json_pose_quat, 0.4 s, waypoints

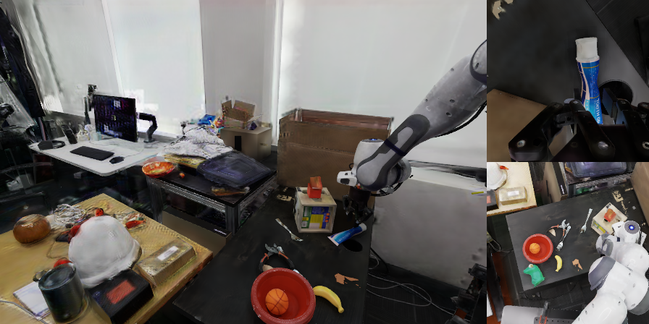R 563 -282 66, 1 -2 -100, -93 37 -2, 34. Camera 249 563 653, 70 -60 -38, -65 -76 0
{"arm": {"position": [0.563, -0.282, 0.066], "rotation": [0.001, 0.561, -0.828, 0.012], "gripper": 0.034}}

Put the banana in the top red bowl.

{"arm": {"position": [0.484, -0.152, 0.097], "rotation": [0.002, 0.368, -0.930, 0.000], "gripper": 0.052}}
